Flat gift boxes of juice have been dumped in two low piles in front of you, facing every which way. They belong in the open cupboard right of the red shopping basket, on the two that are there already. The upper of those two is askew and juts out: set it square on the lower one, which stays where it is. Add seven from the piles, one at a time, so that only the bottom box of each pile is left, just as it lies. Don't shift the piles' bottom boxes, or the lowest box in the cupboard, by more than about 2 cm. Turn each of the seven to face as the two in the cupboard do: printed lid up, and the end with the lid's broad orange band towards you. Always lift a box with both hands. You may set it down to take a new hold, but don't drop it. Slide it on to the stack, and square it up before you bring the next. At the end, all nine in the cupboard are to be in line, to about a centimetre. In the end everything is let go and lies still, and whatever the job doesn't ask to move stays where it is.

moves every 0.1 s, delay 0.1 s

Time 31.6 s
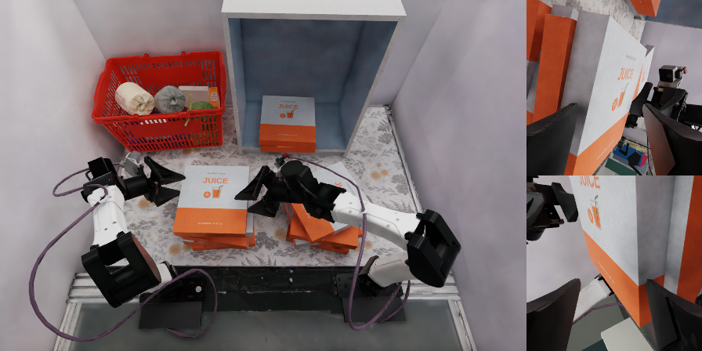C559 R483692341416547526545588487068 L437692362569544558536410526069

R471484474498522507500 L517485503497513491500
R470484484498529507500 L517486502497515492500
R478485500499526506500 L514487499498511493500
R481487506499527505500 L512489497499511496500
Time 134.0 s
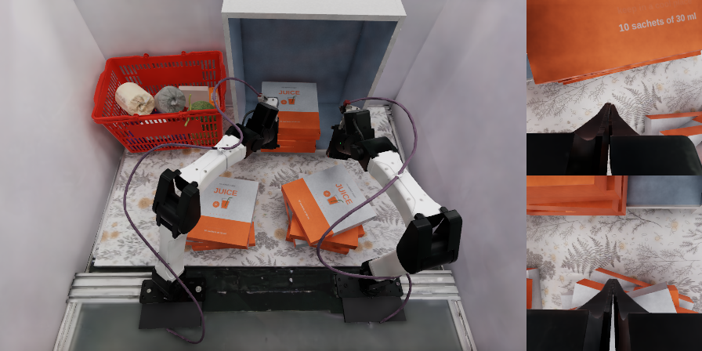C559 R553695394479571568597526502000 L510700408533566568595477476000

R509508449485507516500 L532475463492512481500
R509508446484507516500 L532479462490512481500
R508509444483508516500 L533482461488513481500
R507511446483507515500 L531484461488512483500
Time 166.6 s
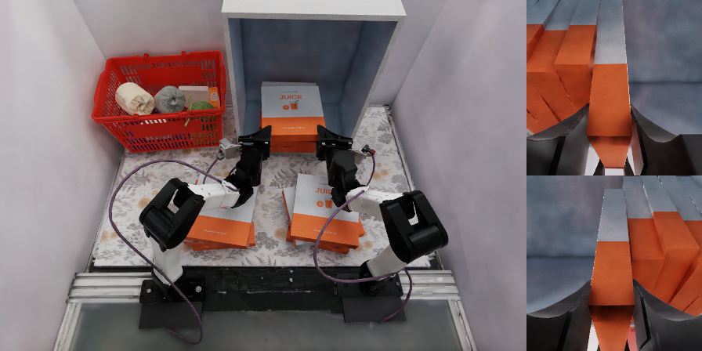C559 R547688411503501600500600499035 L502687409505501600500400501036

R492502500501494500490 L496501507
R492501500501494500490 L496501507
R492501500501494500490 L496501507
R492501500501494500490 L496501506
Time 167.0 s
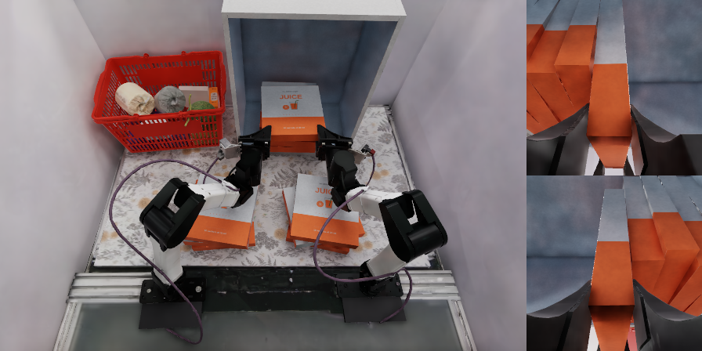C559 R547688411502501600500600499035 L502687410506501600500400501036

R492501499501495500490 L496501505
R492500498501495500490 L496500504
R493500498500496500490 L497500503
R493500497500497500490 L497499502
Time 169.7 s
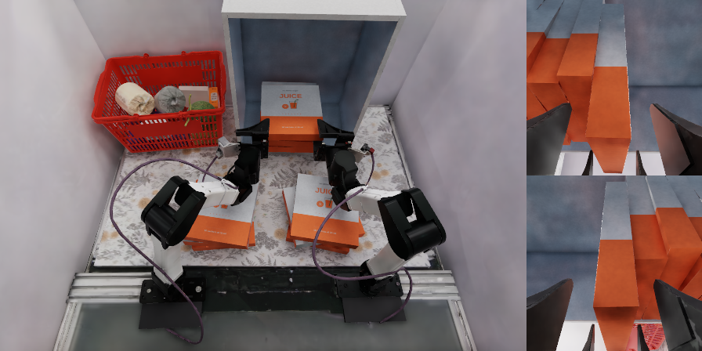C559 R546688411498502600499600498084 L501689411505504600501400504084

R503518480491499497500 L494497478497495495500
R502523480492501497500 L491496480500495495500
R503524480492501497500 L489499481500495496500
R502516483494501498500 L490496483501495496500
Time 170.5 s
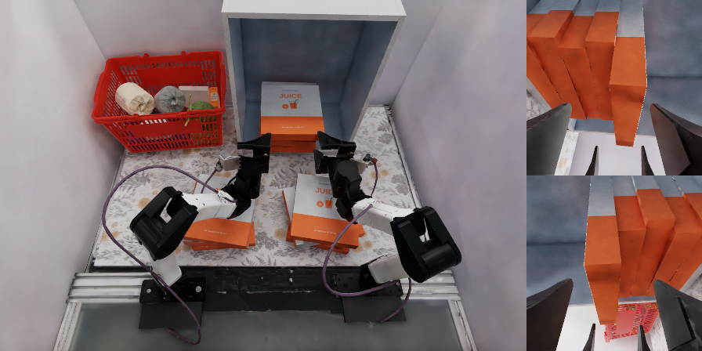C559 R546691401496507600500600493084 L502692400505509599502400509084

R503500496 L495486496504496495500
R502498495500501499500 L496484496504496495500
R502496495501501500500 L496483496504497496500
R502498495 L496484496504497496500
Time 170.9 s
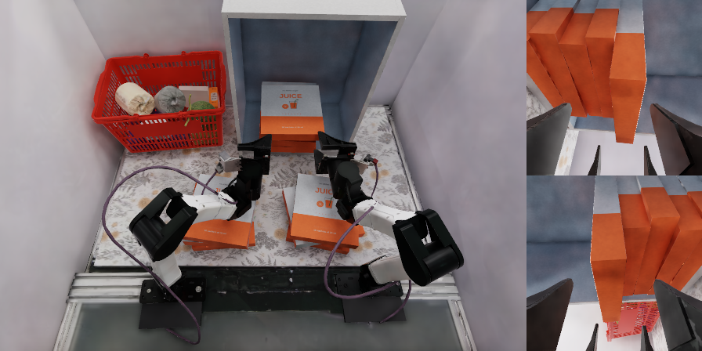C559 R546688400496505600500600495084 L502691398505509599502400508084

R502500496 L495485496504497496500
R502501498 L494488498503496497500
R503503499 L494489499503496497500
R503507500498501498500 L494489501503496497500
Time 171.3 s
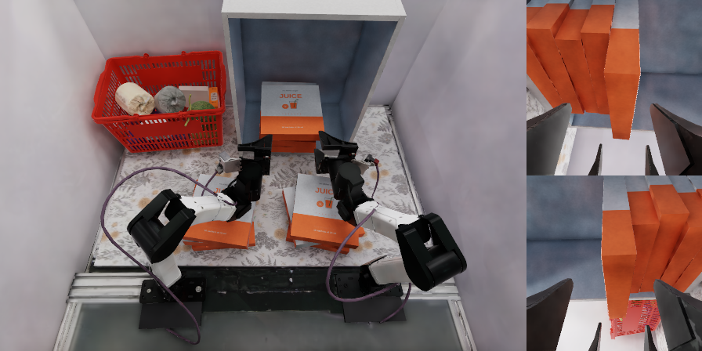C559 R546686399495503600499600497084 L503690397506508600502400508084

R502507500498501498500 L494489501503496497500
R502507500498501498500 L494489501503496497500
R502507500498501498500 L495489501503496497500
R502506500 L497491500503497497500
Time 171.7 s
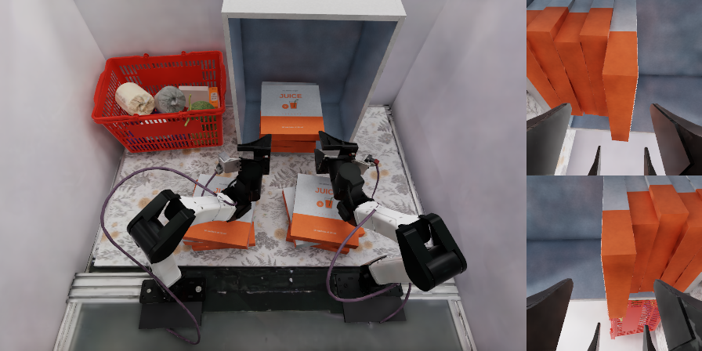C559 R546687399495504600499600496084 L501689397504507600501400507084

R502506501 L498493500502499498500
R502505501 L500496500
R501504501 L500499501
R501503501
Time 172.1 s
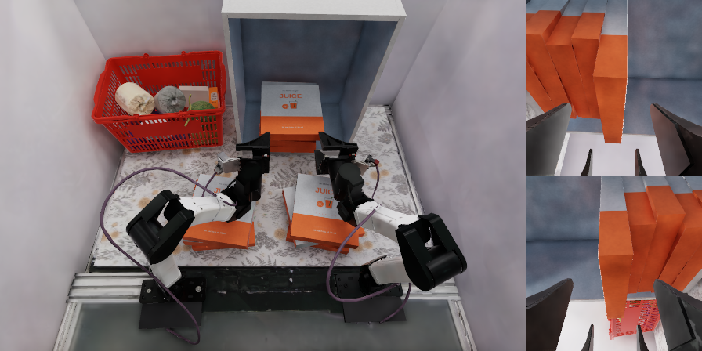C559 R546687399496504600500600496084 L501687397502505600499400505084

R501503501
R501502501 L500502501
L501502500
L501502500
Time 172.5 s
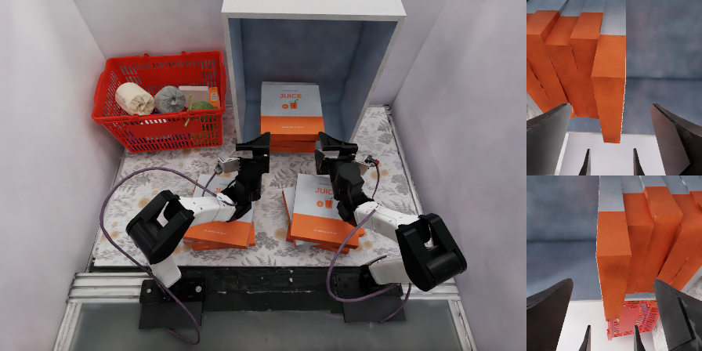C559 R546688399496505600501600495084 L501687397502505600499400505084

L501502500
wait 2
L501502500
R499501500500500500460 L501502500500500500460
R499501500500500500460 L501502500500500500460
R500501500500500500460 L501502500500500500460
R501500500500500500470 L500502500500500500470
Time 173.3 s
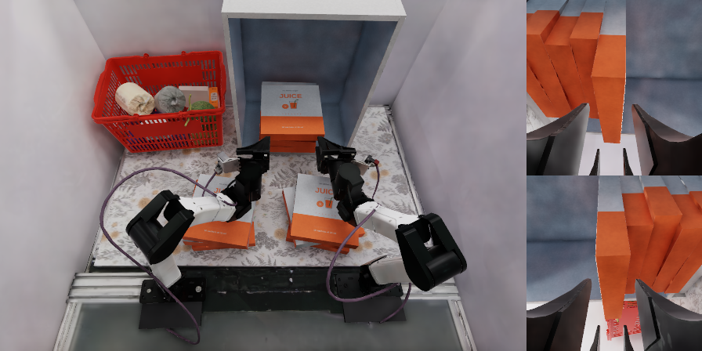C559 R546688399496505600501600495042 L501687397502505600499400505042

R501499500500500500474 L500502500500500500475
R500499500500500500486 L500502500500500500487
hold
L500502500
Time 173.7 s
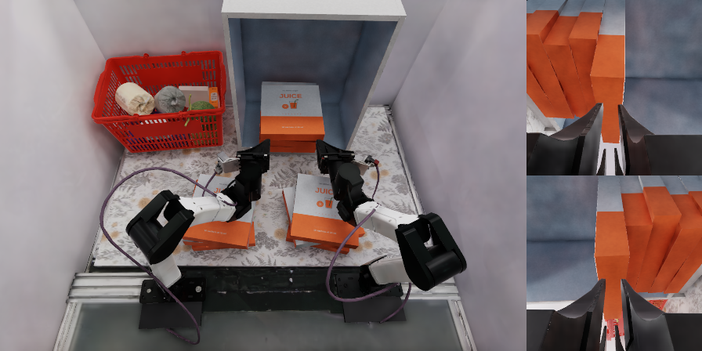C559 R546688399496505600501600495016 L501687397502504600498400504017

L500503500
R500494512503501502500 L501500514501501500500
R499488525505502503500 L502497527503502499500
R497486532506500503500 L502501535501503501500
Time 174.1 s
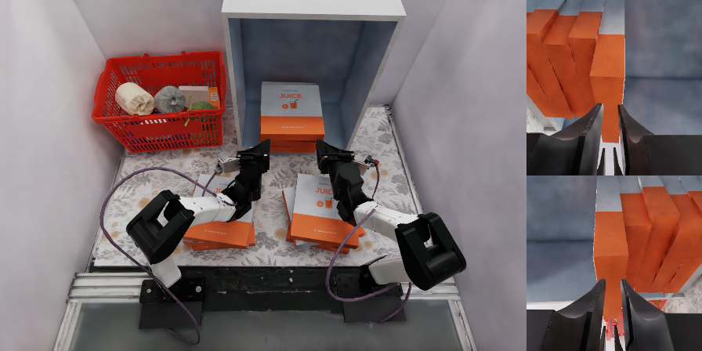C559 R546691400497507600502600493016 L501688398503504600498400505017

R494478533507499504500 L501499537500502502500
R493473522508498504500 L503494526500503502500
R493475519508498503500 L503495523
R494477518507498503500 L502498521499502503500
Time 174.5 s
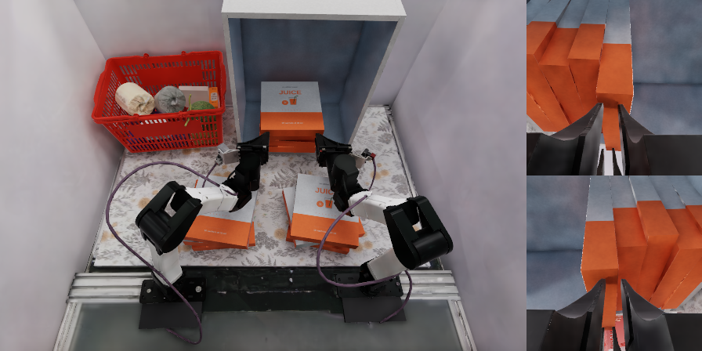C559 R546691408498506600501600494016 L501688407504504600498400504017

R494480519506498503500 L502499522499501503500
R495481517505498502500 L501500520
R495486513504498502500 L500500516
R495489510503499501500 L499500514499500502500
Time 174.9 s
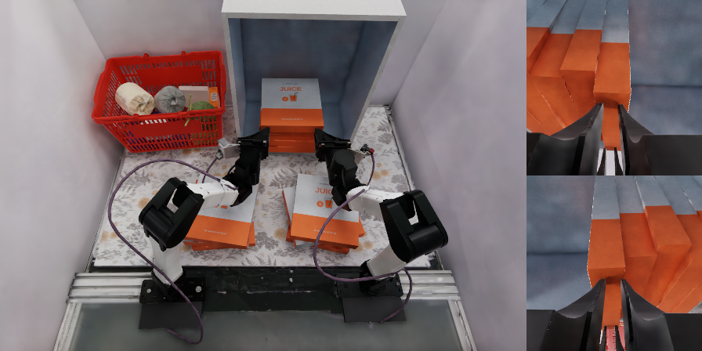C559 R546690412498505600500600495016 L501688411505504600499400504017

R495493510502499501500 L498500513
R496495510501499500500 L498499514499499501500
R496496510500500500500 L497499514
R496495509 L497499513
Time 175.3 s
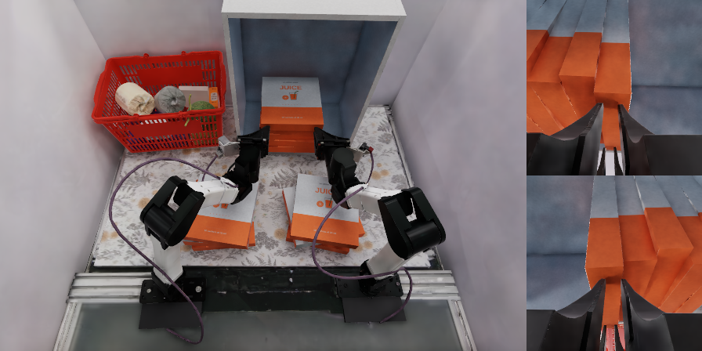C559 R546691413499506600501600494016 L501688413506504600499400504017

R497494507 L497499511
R497494506 L497499509
R497494506 L498499509
R497493506 L498499508
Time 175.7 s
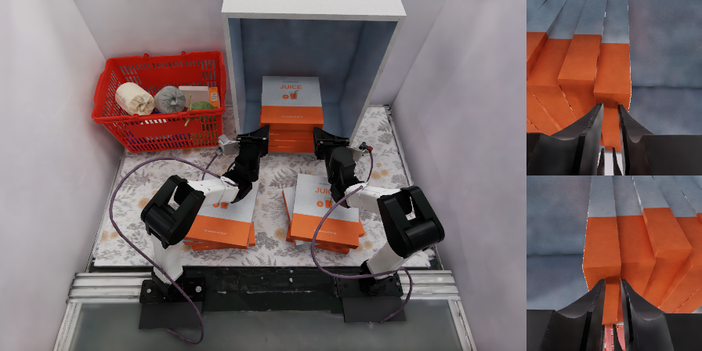C559 R546691414499506600501600494016 L501688414506504600499400504017

R498492506 L498500507
R498490504 L498500504
R498492502
R499493501
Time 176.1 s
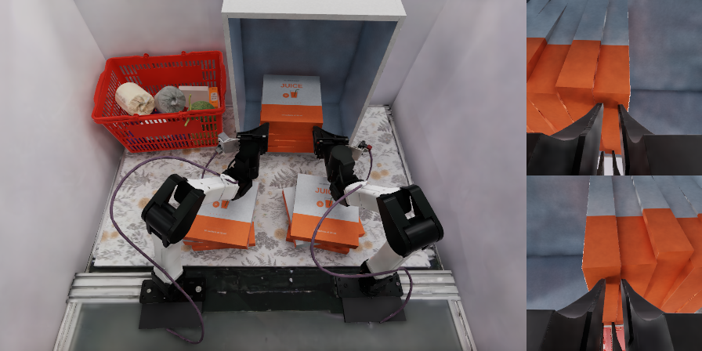C559 R545691415499507600501600493016 L500688416505505600499400505016

R499494501
R499495501
R499496500
R499497500
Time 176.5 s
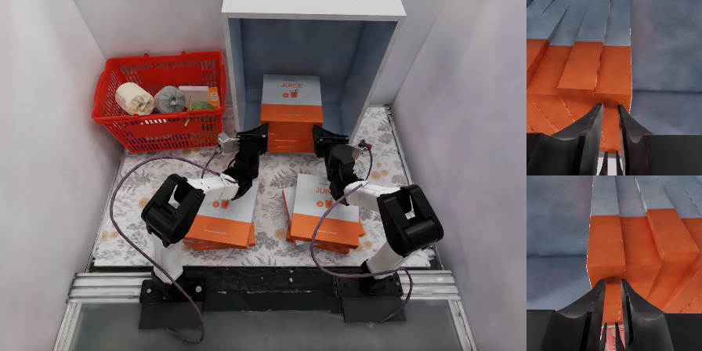C559 R545690415499506600501600494016 L500689416505505600500400505017

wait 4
L501498500
R501498488500500500500 L499497488500499499500
R502498477499501500500 L498495476
R495499470498497501500 L492496472498502498500
R489502465496494501500 L485494471498505497500
R480511462491489500500 L474492471497510497500
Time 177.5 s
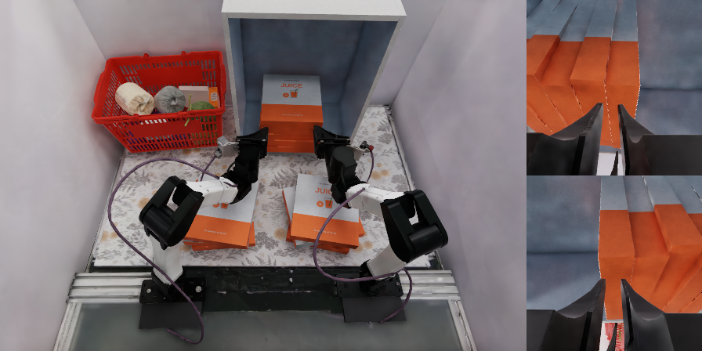C559 R544685410497503600500600497016 L499690411505507600502400507017

R474524460486485498500 L468497470495515497500
R476529463485486497500 L470503473493515498500
R474532461484484496500 L473506470493518500500
R472535459483483496500 L478509466492521502500
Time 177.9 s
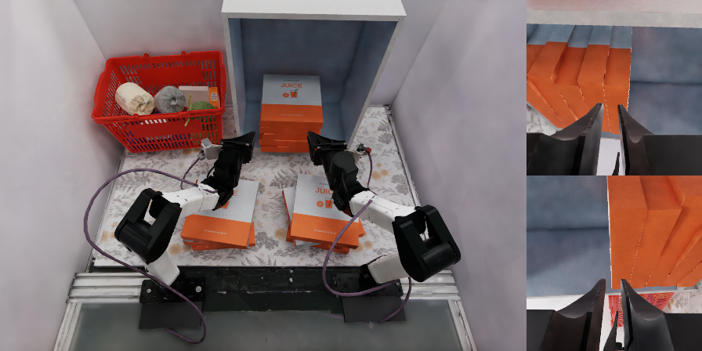C559 R537684402484508598501600492016 L487687405515510598501401510017

R476536462483485496500 L482513467492520503500
R474533460484484495500 L479511466492521503500
R474532458484484494500 L481511464492523503500
R476531461484485494500 L482514465491521503500
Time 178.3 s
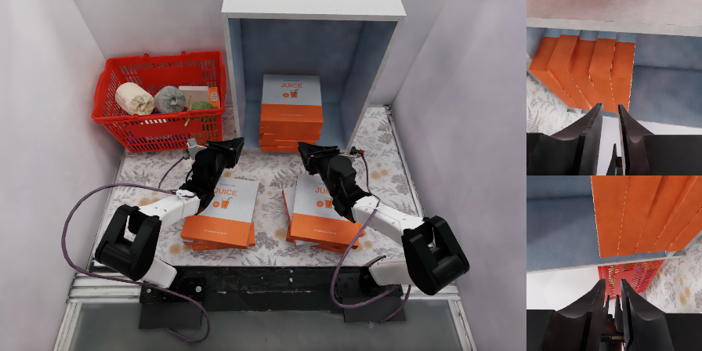C559 R529687393470517594505599484016 L478689398530516594505401516017

R474526460486484494500 L480514462491522504500
R473521460487483493500 L482515459491524504500
R475517465489485493500 L484517461491522504500
R474515462489484493500 L482512462492522504500
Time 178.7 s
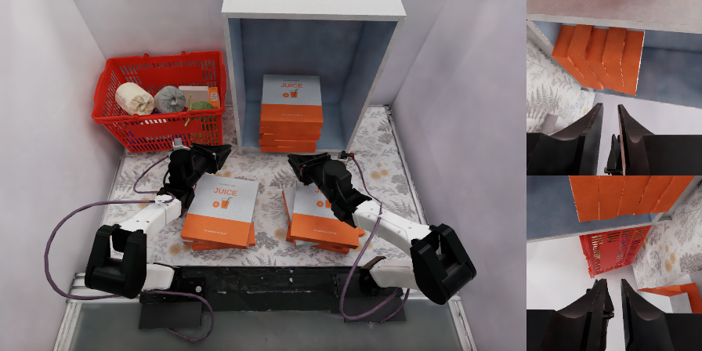C559 R520691383456528586513596476016 L467689392542523588511403520016

R474514462490484492500 L483506463494524505500
R477514464491485492500 L485503466495522504500
R477519463490485490500 L483504467495522504500
R477522463489484489500 L485506465494524504500
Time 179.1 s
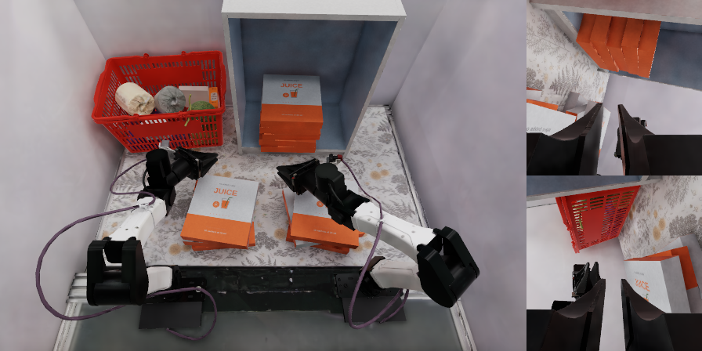C559 R512693374446536576521593471016 L459691385553530579518405524016

R480522466490486490500 L487509467494522503500
R478523464490485489500 L482511466493522503500
R477527462489485488500 L482515462492524503500
R480526466490486489500 L485514465493521502500
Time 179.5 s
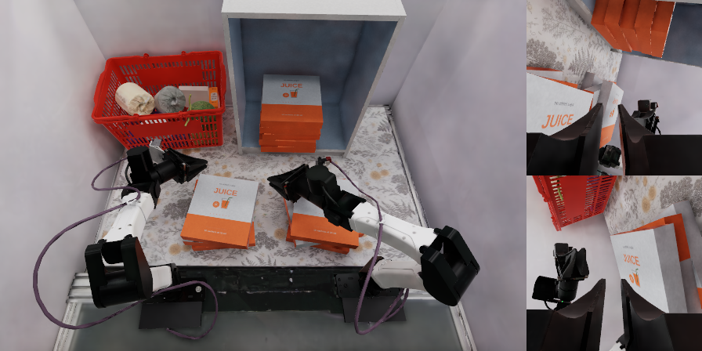C559 R505695366439542567529591469016 L452693380562536570526407524016

R480525464490485488500 L483515463493522502500
R481524463491485488500 L485517459493523502500
R478523460491484487500 L482521459493524503500
R479522460492484488500 L482523459493521503500
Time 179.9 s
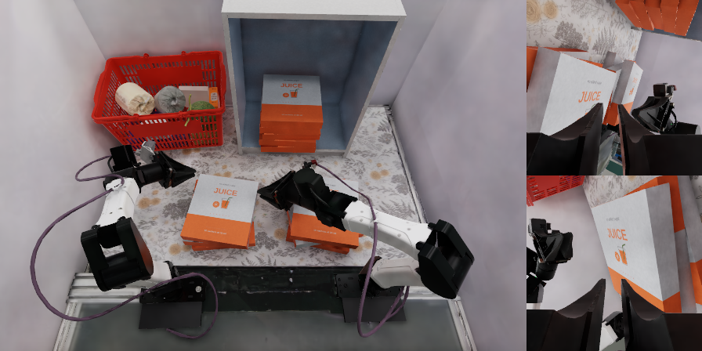C559 R495699355433552553542585469016 L440698374569546556539411525016

R486521467493487488500 L492519460493519501500
R496526478494492491500 L502517467496514499500
R503530486496496493500 L508514476498509497500
R506532490497498494500 L509514483499505497500
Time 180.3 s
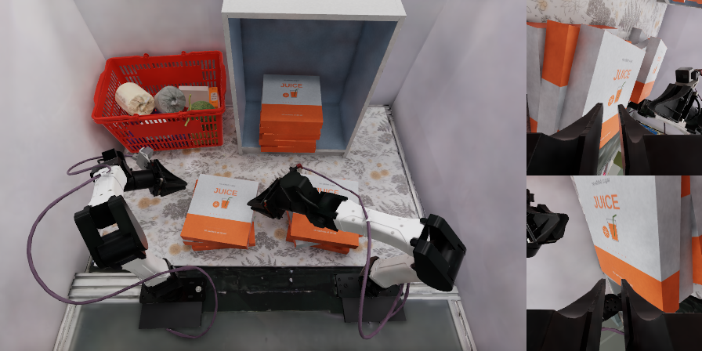C559 R491701349431557544549582470016 L436705367574551544546414521016

R507531490497498495500 L509513486497503496500
R507532490497498495500 L508514488496502495500
R506529491497498495500 L506513491497501496500
R506529492498499495500 L506514492497501495500
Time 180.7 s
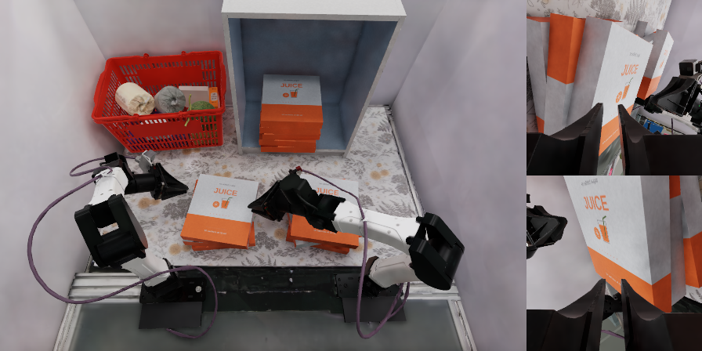C559 R491705349431558544549582470016 L437708365575551542547414520016

R506528492498499495500 L506512492497500495500
R507527494497500496500 L506508494497500494500
R507524497496501496500 L507504495497499493500
R507523499496502496500 L507501496498499492500
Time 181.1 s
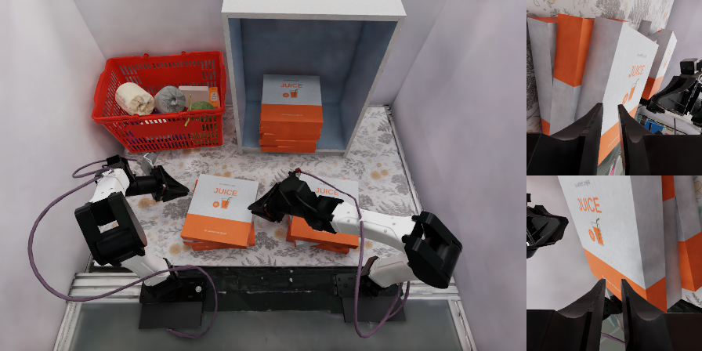C559 R491707349431558544549582470016 L437711365575551542547414520016

R507522498496502496500 L507500495497499492500
R508520497496501496500 L508499494497499492500
R508518496496501496500 L508499493496499492500
R508518495496501496500 L508498493497499492500
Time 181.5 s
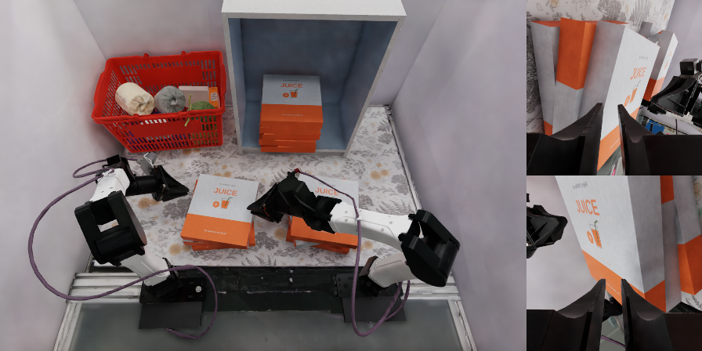C559 R490708349431558544550582470016 L437711366575551542547414520016

R508518495496501496500 L508498493496499492500
R508518495496501496500 L507498494497499493500
R508517495496501496500 L505498496497499495500
R506514496497501497500 L503498497498500496500
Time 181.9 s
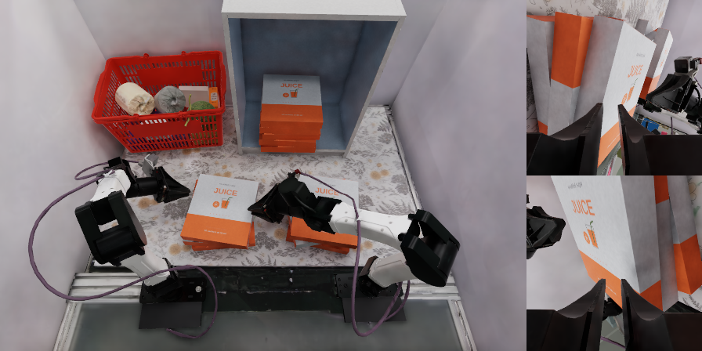C559 R491710349432559543551581469016 L438711365577548542543412521016

R504508498 L502499498
R502505499
R501502500
hold
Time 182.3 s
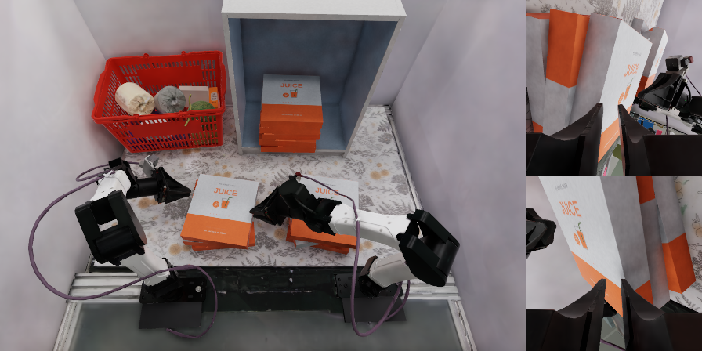C559 R492712348433561542552579468016 L439711365578546542541411522016

hold
hold
hold
hold
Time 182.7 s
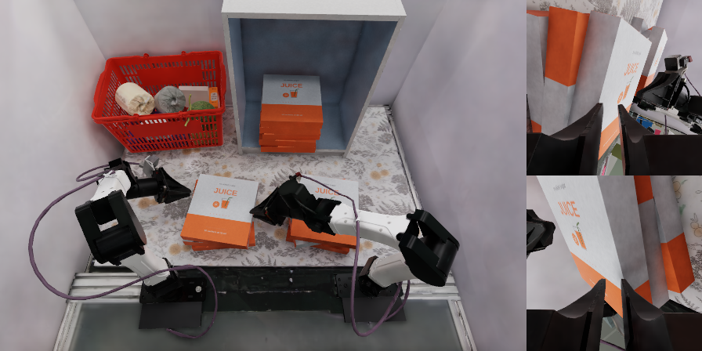C559 R492713348433562542552579467016 L439711364579546541540411522016

hold
R500499500500500500540 L499500500501500501540
R500499500500500500540 L499500500501500501540
R500499500500500500540 L499500500501500501540
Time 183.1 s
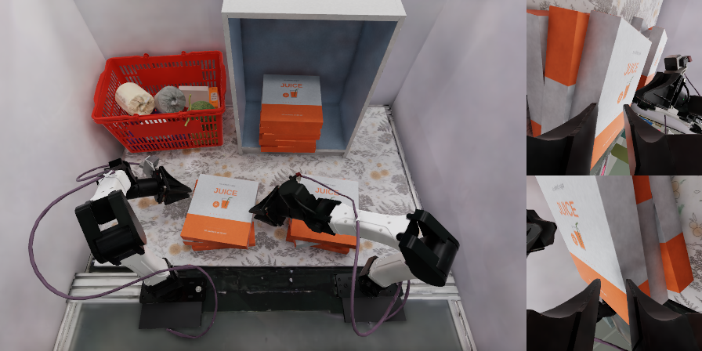C559 R492713348434562542552579467054 L439711364579546541540411523055

R500499501500500500514 L499500500501500501514
R500499501501500500510 L499500501500500501509
hold
hold
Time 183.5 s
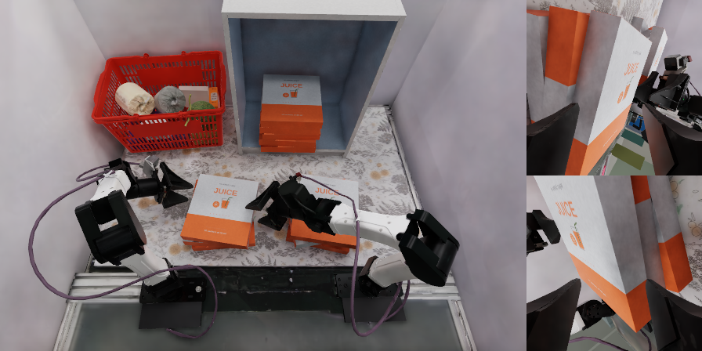C559 R492713348434562542553578467067 L439711364579546541540411522068

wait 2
R492490503502501502500 L505499500498506506500
R484483506504502503500 L510498499496512511500
R480483507503502504500 L516498498495517515500
R477483506503502504500 L520502496494520517500
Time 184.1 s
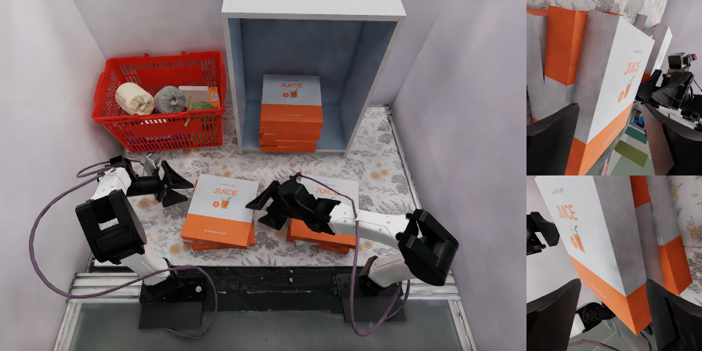C559 R491712349435562544552579467067 L441709365578552535548414519068

R477482502502500505500 L521501492492515511500
R477479501502500507500 L520499492491510504500
R476476497501500508500 L516496491492505498500
R476474493501500508500 L516493490492503493500
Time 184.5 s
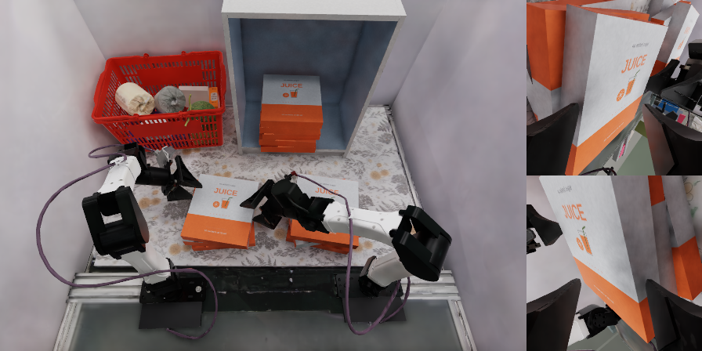C559 R488712349435562544552578466068 L445709365577560524558420516068

R468474481501501508500 L510493489493502493500
R461473469501501509500 L504493487493502494500
R461473470500500510500 L504493487493502494500
R460477464501499515500 L502495484492501495500
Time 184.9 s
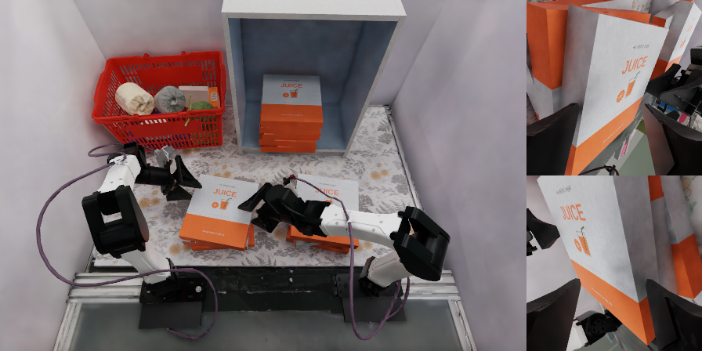C559 R485712343439564547555577467068 L444709364577560523558420515068

R463480466503502517500 L502498482491502496500
R467481472504502518500 L503498483490501497500
R466481468507502522500 L503499480490501497500
R466481468508502525500 L504499477489501498500
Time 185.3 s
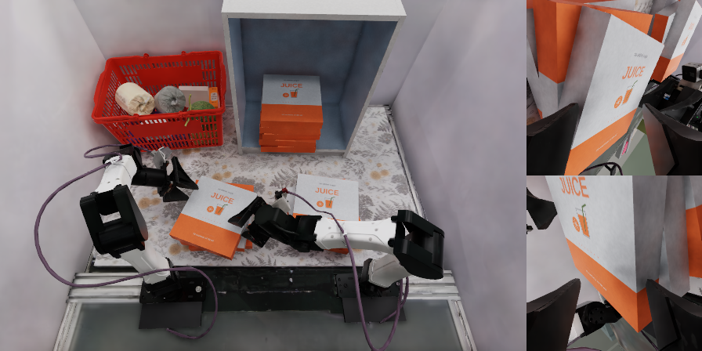C559 R479712335437558551550581470068 L442709363576560523559420515068

R480483464505499519500 L494497486492502500500
R495485463500494512500 L485494495494502502500
R503482472503495509500 L484486498495499504500
R507479482509497509500 L484480502498494506500
